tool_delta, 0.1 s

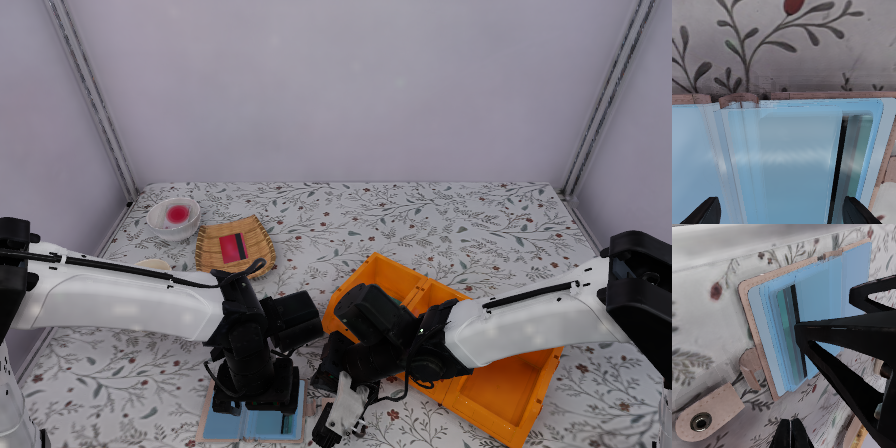R -39 619 347, -67 72 15, -71 -69 15, 0. L -124 639 314, 1 100 0, 100 -1 -3, 71. Camera 668, -1 65 76, 100 2 0

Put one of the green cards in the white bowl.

L502498508502499499501
